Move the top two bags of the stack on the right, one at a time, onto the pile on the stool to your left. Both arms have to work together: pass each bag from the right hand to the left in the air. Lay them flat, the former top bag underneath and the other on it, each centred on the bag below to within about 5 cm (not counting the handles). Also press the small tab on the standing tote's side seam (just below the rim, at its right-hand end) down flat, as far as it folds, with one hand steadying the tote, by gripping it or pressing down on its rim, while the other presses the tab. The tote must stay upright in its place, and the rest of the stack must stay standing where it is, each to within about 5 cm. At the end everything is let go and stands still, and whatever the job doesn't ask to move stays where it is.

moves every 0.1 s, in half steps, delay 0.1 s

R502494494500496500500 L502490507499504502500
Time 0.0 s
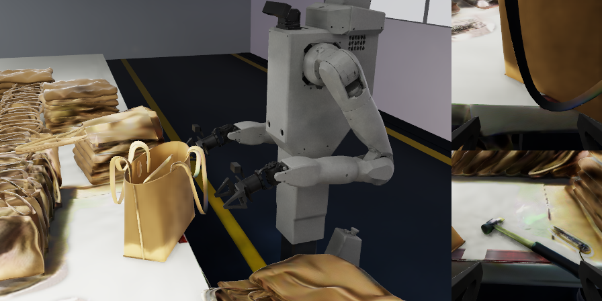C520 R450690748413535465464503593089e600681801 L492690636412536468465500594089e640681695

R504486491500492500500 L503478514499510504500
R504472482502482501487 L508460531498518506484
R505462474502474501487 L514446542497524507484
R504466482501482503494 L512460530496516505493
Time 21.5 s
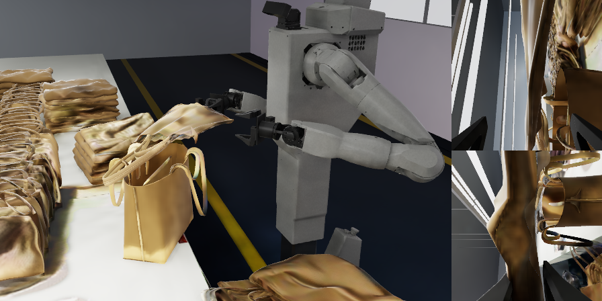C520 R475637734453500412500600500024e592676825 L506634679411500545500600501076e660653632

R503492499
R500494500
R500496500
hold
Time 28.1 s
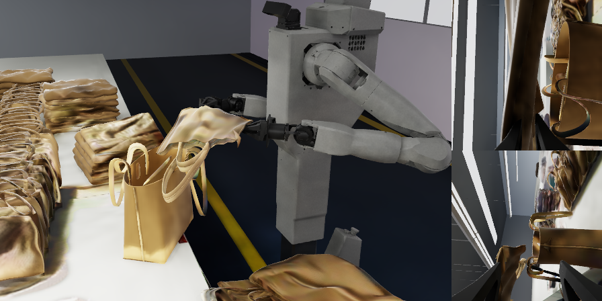C520 R467647769430498429493600504054e610668824 L511633664401499517499600501012e672650647

R464536561506520502500 L583514433498476495490e575472704
R463536563506522502500e497518463 L581516432500476496490e539502758
R464536561504522501500e495522456 L580520430499476497490e508520781
R465534559504522501500 L586522419497474497490e479526800
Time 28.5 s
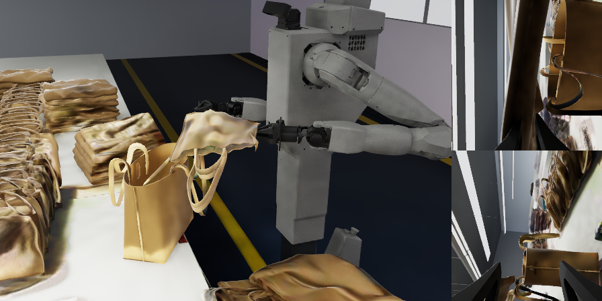C520 R460654780421500439493599509054e610670820 L520634656400499508499600501012e682646666

R465534559506518502500 L594532409498474495490e459526803
R464534561506514502500 L601542401498472495490e447522788
R462532562506510502500e472518494 L609552393498472495490e442514767
R475522538504506500500e479514492 L597554408498474493490e439514736
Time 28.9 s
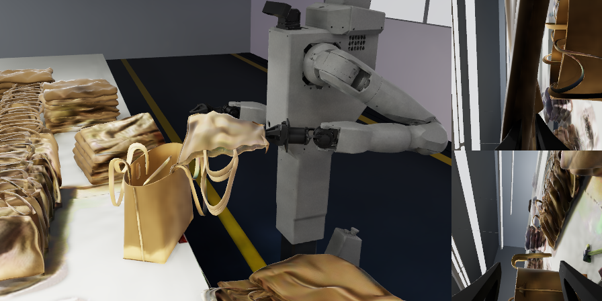C520 R454661791415499448492599511054e608673816 L526634650400498502498600500012e681649687

R475518538504504501500 L602558406498474493490e442508705
R470524544506502502500 L604560405500476494490e450500673
R461534558508502501500 L605562403500476494490e458496640
R457532563508502501500 L602562404502476494490e466492607
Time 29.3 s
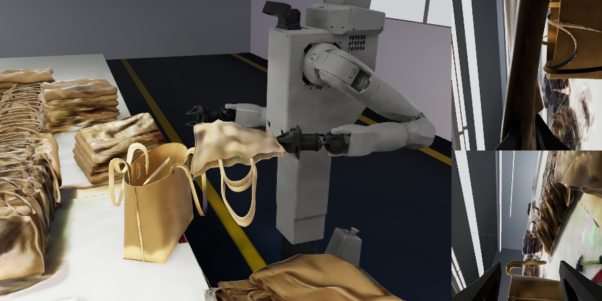C520 R449665799414499450491599513054e603675817 L535638639400498494499600498012e677650707

R458528559507502503500 L591560412502478494490e477492573
R461530558507502503500e462494550 L572552429501482496490e490492539
R460532560507500503500e462492554 L549538448501488498490
R460530560508500501500 L539528459501494498490
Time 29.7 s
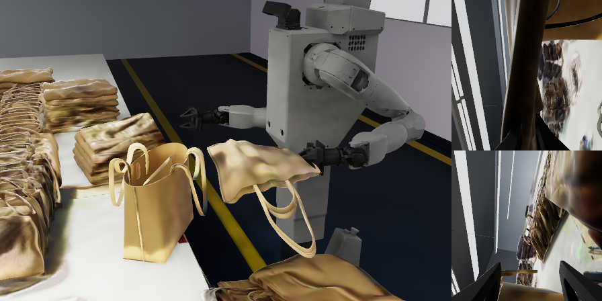C520 R441670810414498450489598516054e596676824 L551647623402500478501600498012e672649720

R460532562508502501500 L542530456501492498490
R460528560507500503500 L543542460501492496490
R460530560508500501500e458488548 L541550466501494496490
R458530561508502501500e457484552 L536556477500496496490e493504508
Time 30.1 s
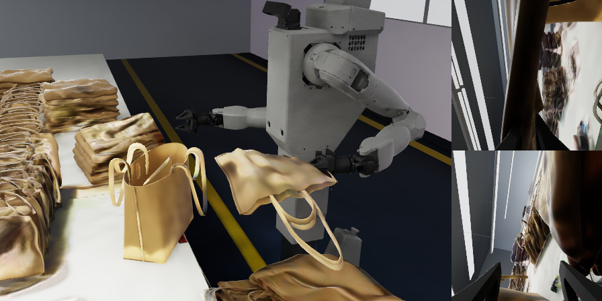C520 R434677821414499450487597520054e588675832 L559652615404500473501600497012e673649720

R458526561507502503500 L535564481e493504508
R464528557507500503500 L533568485501496496490
R466526549506500502500 L533570487
R473520537 L531570490501498496490
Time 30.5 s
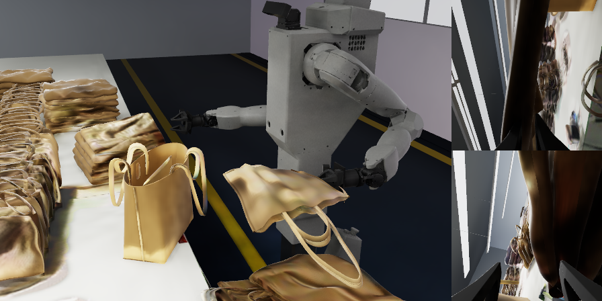C520 R427681832414499450485596523054e580672840 L567663611404501470502600495012e671649722

R479514528e479486528 L531570492e512492490
R490506515e489484528 L531570492502498494490e516490485
R494500511 L534572489502498494490
R498500510 L535570487500498494490
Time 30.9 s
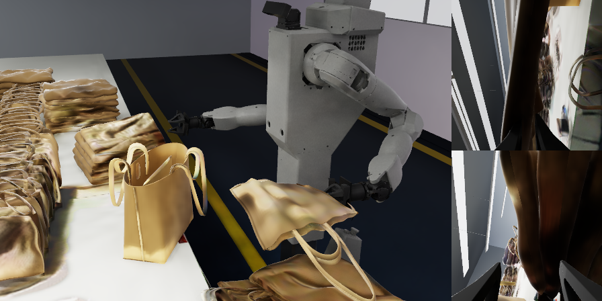C520 R423684835414499449485596524054e576671843 L573676610405502469503600496012e671649722

R500502506 L533570487
R500502506 L530568490501498496490
R500504506 L528568487
R500504504e502490511 L530568488500498496490e509502476
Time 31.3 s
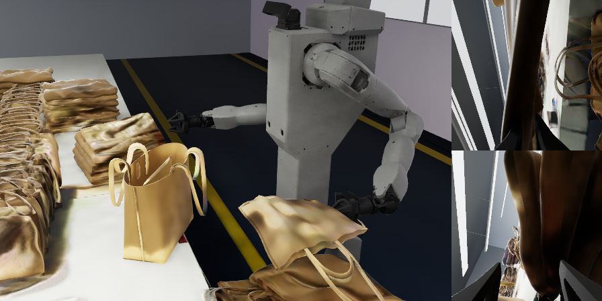C520 R423683836414499449485596524054e576670844 L580689608406503467505600495012e671650720

R501502503e503490514 L531568486e510502474
L533568487500498494490
L533570487502498494490
L530568488501498496490
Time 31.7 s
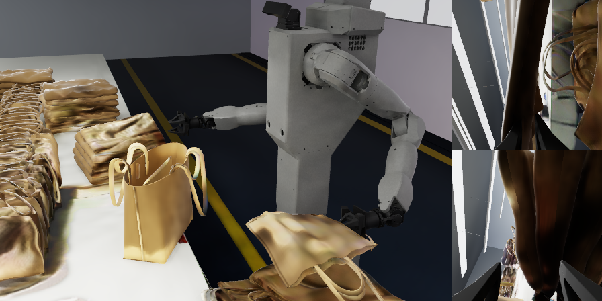C520 R424685836414500450486596525054e577669845 L587701606407505464507600494012e672651717

L530568488500498496490
L528570487
L526570486
L519568488501500496490
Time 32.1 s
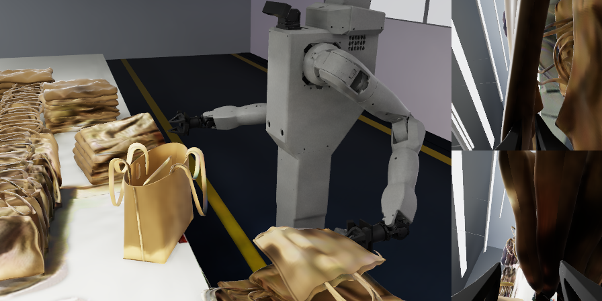C520 R424685836414500449485596525054e577669845 L593714605407506463508599494012e671654714

L512558490
L507544492
L505536493e486518486
L505532493e486518491
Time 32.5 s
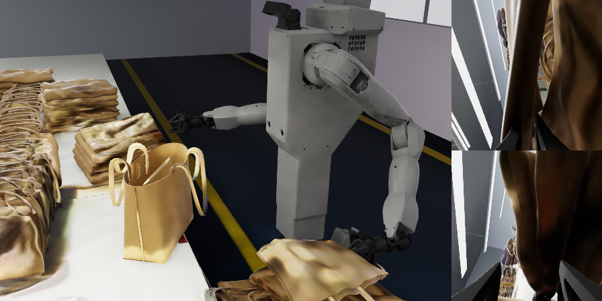C520 R424684836414500450485596525054e577669846 L595724604408507463509599494012e669657710

Re501494509 L505528493
Re501492509 L504522495
L506522496
L503516497
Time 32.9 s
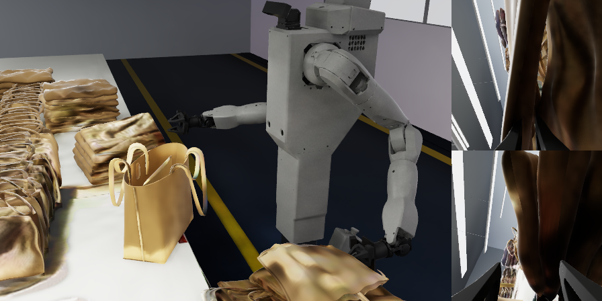C520 R423684836414499450485596525054e576668846 L596728604408506462509599494012e667660709

L502514494
L502514494
L502518494
L501514496
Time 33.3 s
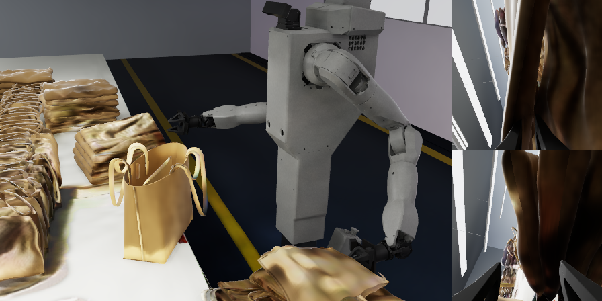C520 R423684836414500450485596525054e576668847 L596731604408506462509599494012e667661708

L501508496
L502504494
L502504494
L501504496
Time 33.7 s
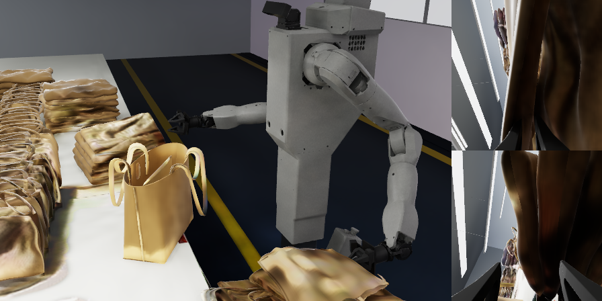C520 R423684836414500450485596525054e576668847 L596732604407507463509599494012e666661707

hold
hold
hold
hold
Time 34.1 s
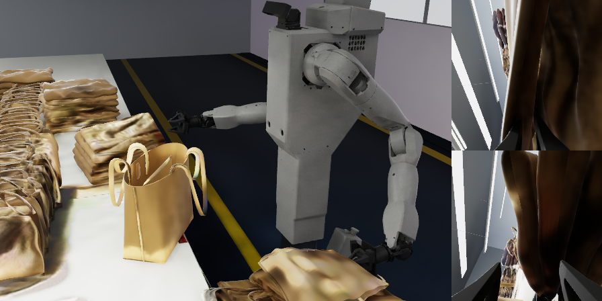C520 R423684836414500450485596525054e576668847 L596732603407507463510599495012e667661706

hold
L500506500
L500512500
L498512499
L498512499
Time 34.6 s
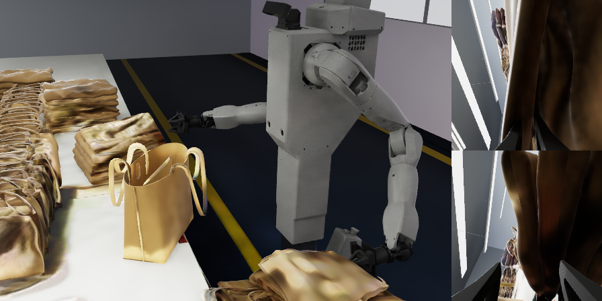C520 R423684836414500450485596525054e576668847 L597734603408508463510599495012e666661706

L498510499
L498512499
L498514499
L500516500
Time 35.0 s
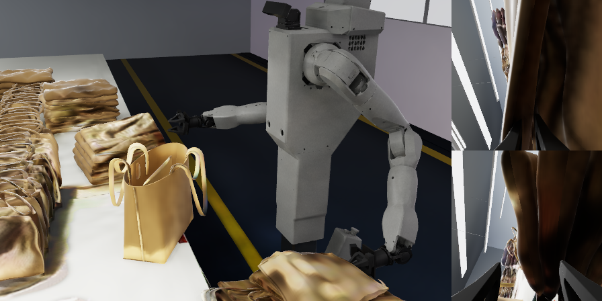C520 R423684836414500450485596525054e576668847 L596736603407506463509599494012e665662705

L499518502
L500500500500500500490
L500500500
hold
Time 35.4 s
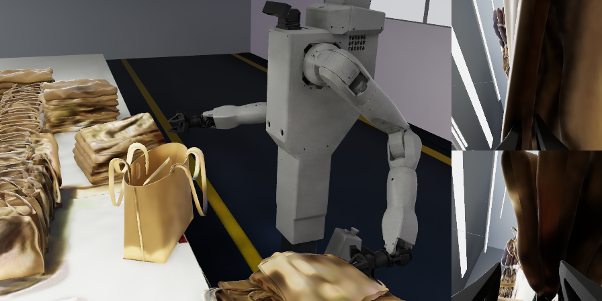C520 R423684836414500450485596525054e576668847 L596736603407505463508599494012e665663704

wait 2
R495500496
R490502492
R479502481 L501504503500500500514
R471500474 L501506503500500500507
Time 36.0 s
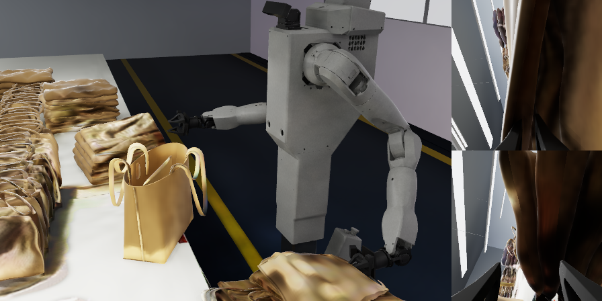C520 R423685835414500450485596524054e576669846 L596736603407505463508599494012e665663704

R461498468 L509506504501500496518
R457496467 L517514506503500493511
R455496472 L531512514506500489507
R456494475 L542512518508500486500
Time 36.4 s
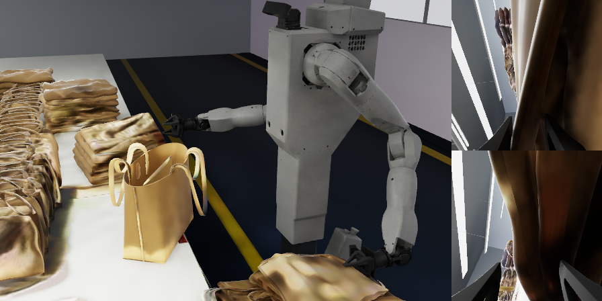C520 R416685829414499449485596524054e570671844 L596736603407505463508600494030e665663704

R458496482 L554504520506500483500
R460496481 L558498522506500483500
R469496486 L547486522507500488500
R479496492 L535480520506500489500
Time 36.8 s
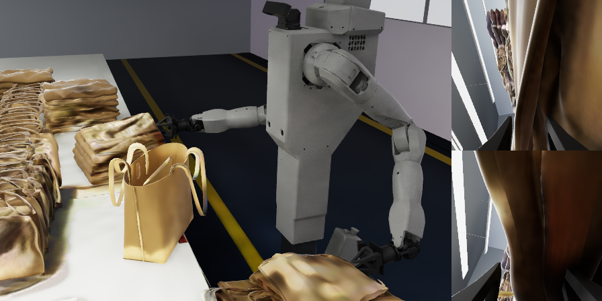C520 R409685824414499449485596524054e564673842 L604733605408512463514599496031e670658707

R486498497 L526482516504500491500
R490502498 L518494513503500493500
R494502500 L517500511505500493500
R496502500 L514500509505502493500e498494516
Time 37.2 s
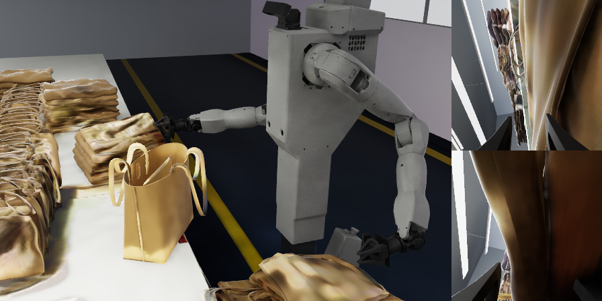C520 R407685823414499449485596524054e561673842 L608727606408513463516599497031e673653711

R496498500 L512496509503502493500e497496518
L510502508503500493500
L509504510503500493500
L511502511503500493500
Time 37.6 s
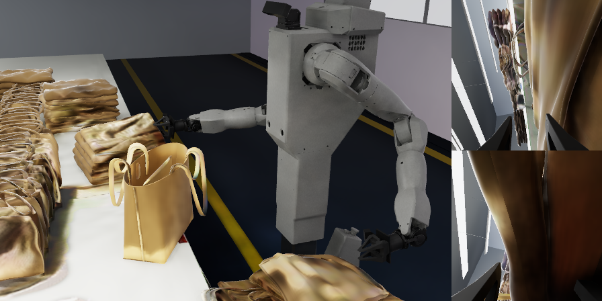C520 R406684823414499450485596524054e561673842 L608723606408514463516599497031e673652713

R497500501503500499460 L512504509502500494500
R497500501502500501460 L514508508502500494500
R500500500502500501461e498504493 L511514506505500493500
R500496500499500502481 L510514508505500493500
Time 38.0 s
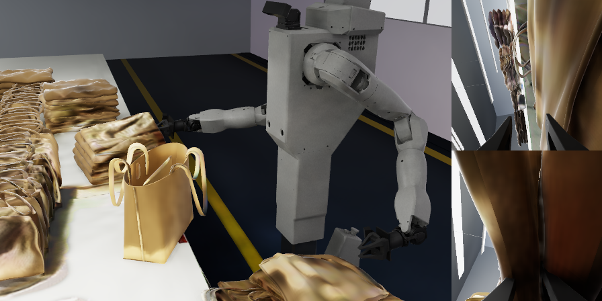C520 R406686823414501450486596526016e561673842 L608722607408514464516599497031e673652714

R499496502499500502488 L508514507502500494500
R500494500499500502489 L511516506502500494500
R500496500499500502489 L511518506503500493500
R500496500 L509516505503500493500
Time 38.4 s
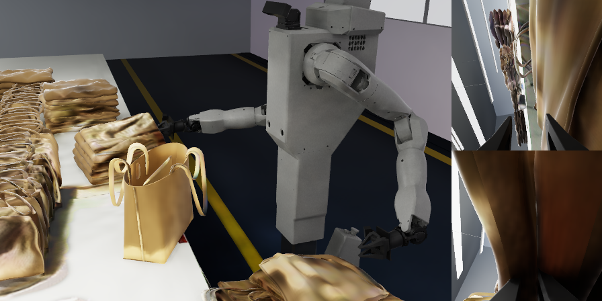C520 R406686824414502450486595526012e560674841 L608721607408514464516599497031e673651714

R500496500 L507512505
R500496500 L505508504
R500496500 L501504503
R500496500
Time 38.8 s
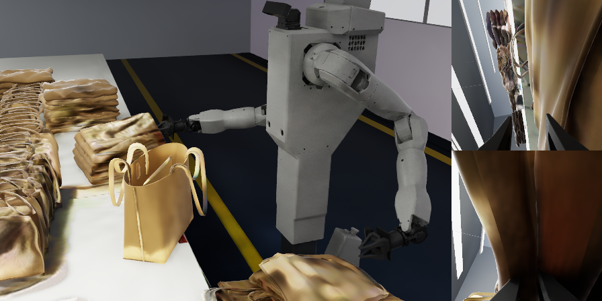C520 R406686824414501450486595526012e561674841 L609722607408516464518598498031e673651714

hold
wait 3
R501488498494500498490 L496488499501502503500
R503478499491500495490 L491476496500502506500
R507458498485500490490 L479450492501504513522
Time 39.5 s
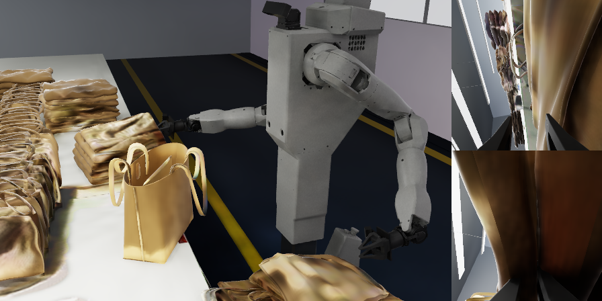C520 R406686824414502450488596524012e561674841 L609722608408516464518598499031e673651715

R511440498478500490490 L470428489502504518522
R519430490476500491490 L459414489501506520533
R524422481476498491490 L452410491501508520523
R532428467481494495490 L446422495501508515514e514488490
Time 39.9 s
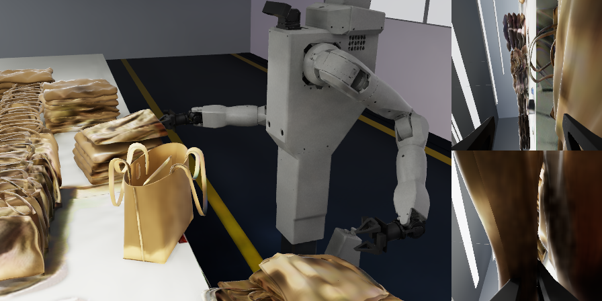C520 R409677823413504451498599511012e564675839 L603708606406505468506600500067e674650715

R538438461487494500490 L446432497500506511500e512490490
R543452454493494502490 L444450500500506504500
R546458451496494500490 L439454498
R548460452496494500490e536510473 L434456501499504502500
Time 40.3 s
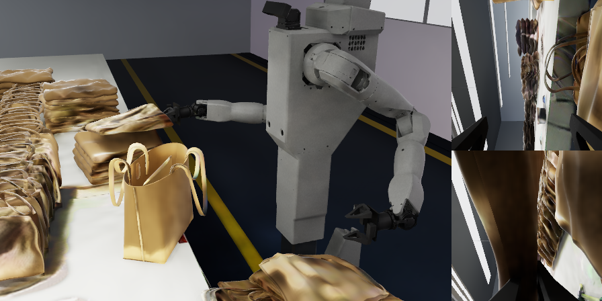C520 R416666816415503447501600505012e570675839 L593697606405501470501600501075e675648714

R547458454497494503490e535512468 L431456502e503504486
R545454453494494504490 L433458502499504504500e505502481
R548460447495492502490 L435462503497506501500
R547458449497494501490 L439456498497506501500
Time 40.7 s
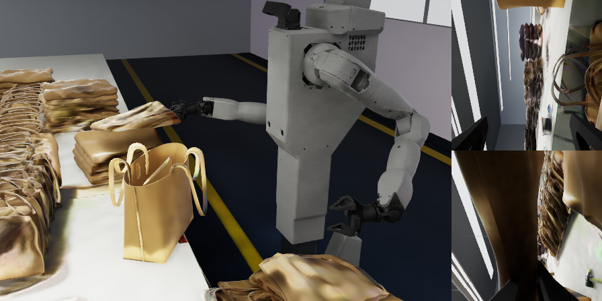C520 R425660807417503444501600503012e577676834 L580690607404500472500600502075e675650713

R547458449497494503490e532504478 L436456499
R547458449497492503490e531506473 L432456500499504504500
R549458450495494502490 L431456502
R549458450495494502490 L433456502499506502500
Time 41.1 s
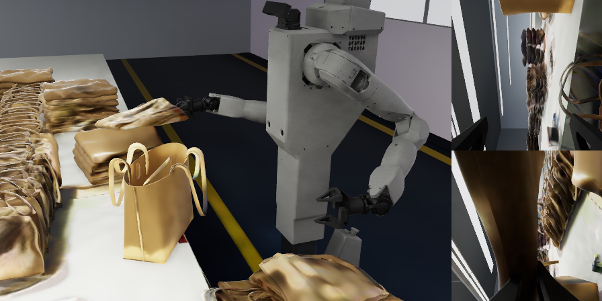C520 R433654798419503441501600504012e583676832 L568683607403501474501600501075e674652711

R549458450495492502490 L435454503499506504500
R547460449496492500490 L439456509497506503500
R547460449496494500490e527502478 L442456519497508501500
R548462447496492500490e527504474 L448456532499510502500
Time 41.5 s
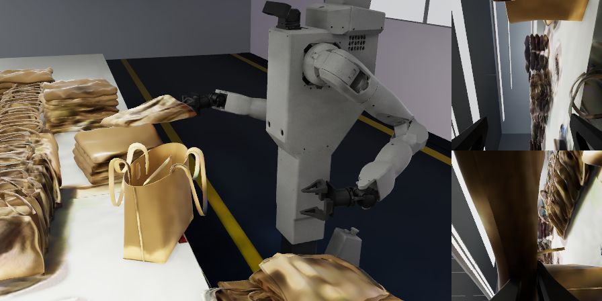C520 R442648789422504437502600503012e589675830 L557675608402501478500600501075e672656707

R548462446495492502490 L452454536499512502500
R547468443495490502490 L455456541499512502500
R546474440497488503490 L454456543499514502500
R545480438497486503490 L456456543499514502500
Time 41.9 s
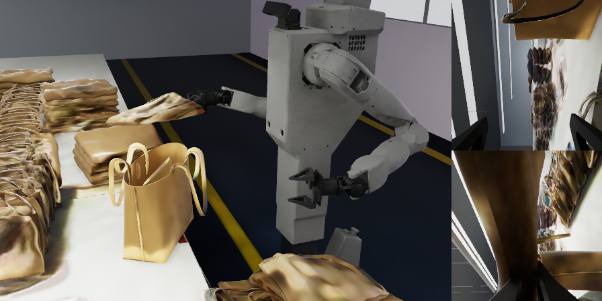C520 R451642778426503433502600502012e594675826 L547668616401501486501600501075e672656705

R545482438497486503490 L456456543499514502500e493510489
R545484438495486502490 L455454545499514502500e491512490
R545484438495486502490 L455454547499514504500
R543482437497484503490 L457454546499514504500
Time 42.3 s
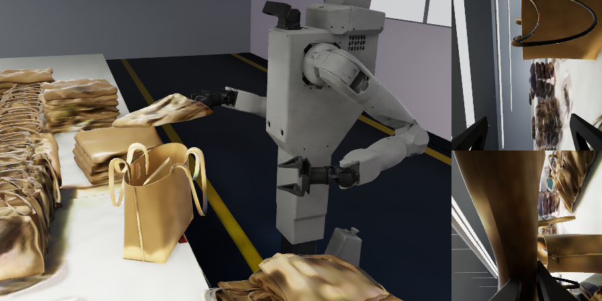C520 R459641767432502427501600501012e597674825 L539660624400501494501600501075e671658703

R545480438497484503490 L458456544499514502500
R545480436497486503490 L455454545499514502500
R545482436495486502490 L455454545499514502500
R545482438496484500490e505494508 L457454546499514502500e481522476
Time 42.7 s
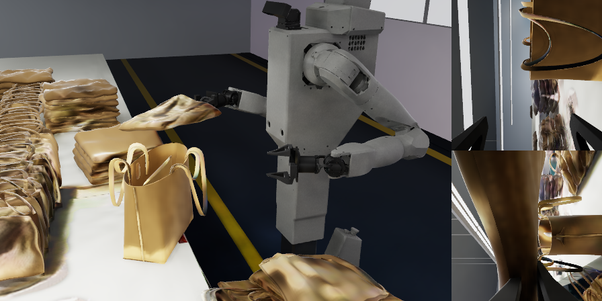C520 R467639755439501421500600501012e599674824 L531653633400501504501600501075e670660699

R544482440496484500490e502494511 L457456546499514504500e479524477
R545482438497486503490 L458458548499514504500
R545482438497486503490 L461464554499514502500
R540482445495486502490 L466468558499516502500
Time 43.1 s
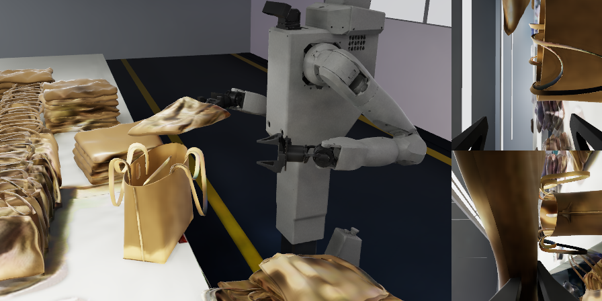C520 R475638743447501415500600501012e600673825 L523646643401501513501600501075e667663694

R535478451495488502490 L469472561499518502500
R526480465495492502490 L469476561499518502500
R520484475495494502490e493498512 L469476561499516504500
R512486485495496502490e492496514 L468476563499516504500
